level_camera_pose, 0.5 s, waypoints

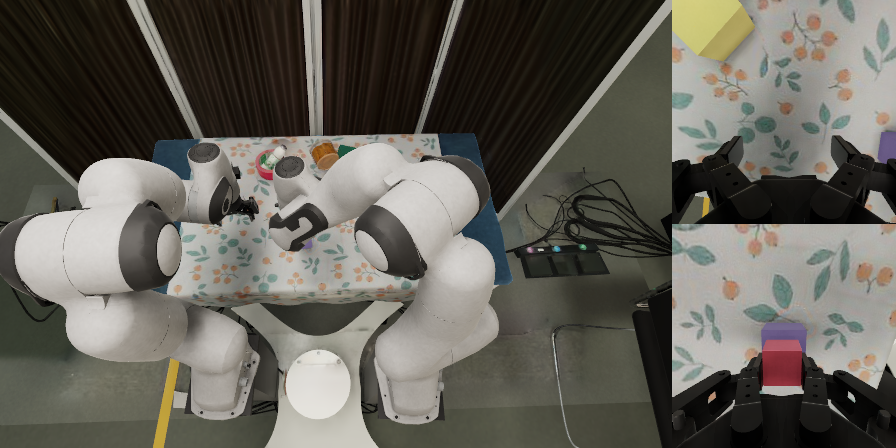R -103 1063 526, -1 100 0, 19 1 -98, 32. L -289 1032 543, 0 100 0, 98 0 19, 85. Camera 1144, 0 89 46, 100 -1 0
R474766382499600500519501402032 L428758386500600500598500519085

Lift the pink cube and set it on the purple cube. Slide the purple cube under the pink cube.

R474766382500600501519501402061
